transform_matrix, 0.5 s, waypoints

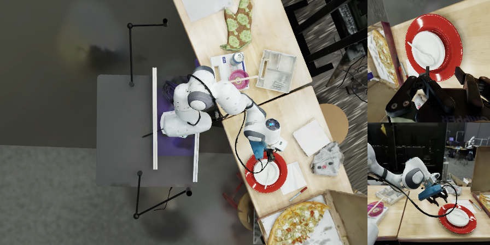R 464 -173 123, 16 -54 -83, -19 80 -56, 61. Camera -68 25 1988, 3 -1 -100, 100 1 3
matrix: -0.969 -0.188 0.162 0.464 -0.246 0.804 -0.541 -0.173 -0.029 -0.564 -0.825 0.123; gripper: 0.061

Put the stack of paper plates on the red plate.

matrix: -0.967 -0.212 0.141 0.460 -0.254 0.805 -0.536 -0.176 0.000 -0.554 -0.833 0.122; gripper: 0.060
